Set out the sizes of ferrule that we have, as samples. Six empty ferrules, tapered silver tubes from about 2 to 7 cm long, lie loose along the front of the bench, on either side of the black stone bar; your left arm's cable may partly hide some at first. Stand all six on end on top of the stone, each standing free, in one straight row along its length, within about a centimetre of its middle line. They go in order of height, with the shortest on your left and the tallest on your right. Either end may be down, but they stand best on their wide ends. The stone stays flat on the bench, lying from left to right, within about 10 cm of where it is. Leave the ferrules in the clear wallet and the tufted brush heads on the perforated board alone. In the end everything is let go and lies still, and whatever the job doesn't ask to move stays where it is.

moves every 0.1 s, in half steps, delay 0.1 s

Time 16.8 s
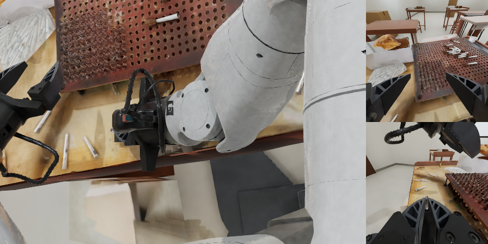C561 R385663267407537497497500600005e494581293 L359642295509559580599500488090e391628177

hold
R502506501500500500509
R502512501
R502516501
R500514500
R500510500
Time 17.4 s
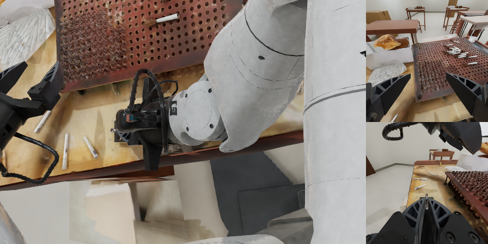C561 R385665267407537497497500600005e494582292 L359642295509559580599500488090e391628177

R501506498
hold
hold
R500502500500500500514
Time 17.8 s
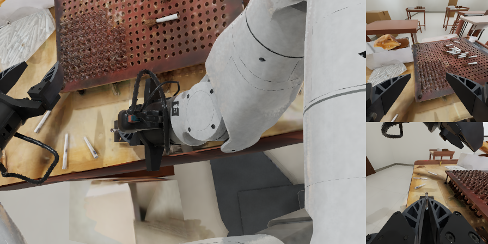C561 R385666267407537497497500600005e494583292 L359642295509559580599500488090e391628177

R500502500500500500513
R500502500500500500508
hold
hold
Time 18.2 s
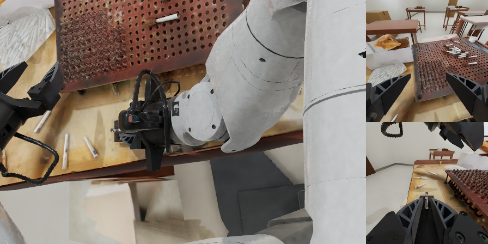C561 R385666267407537497497500600017e494583292 L359642295509559580599500488090e391628177

hold
R506498500
R511496500
R525490503
R535486504
R540488508498510493500
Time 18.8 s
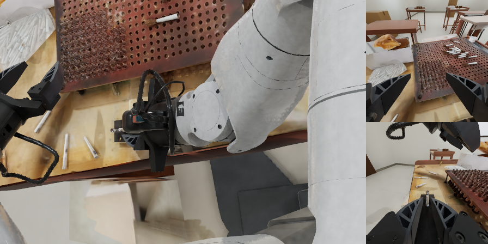C561 R389664267407537497497500600017e497581293 L359642295509559580599500488090e391628177

R541492511499520487500
R551494512498532476509
R560500516495542468509
R570494517489554462506
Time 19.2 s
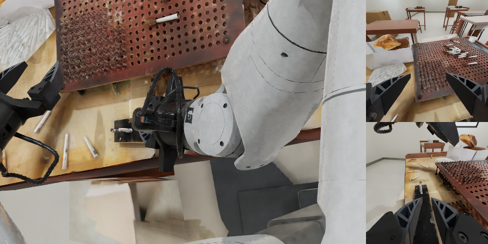C561 R400665271416552517520500598025e502578294 L359642295509559580599500488090e391628177

R582494522484562456500
R583490518477564458500e525512496
R582492520473564462500e524518494
R582496520467566467500
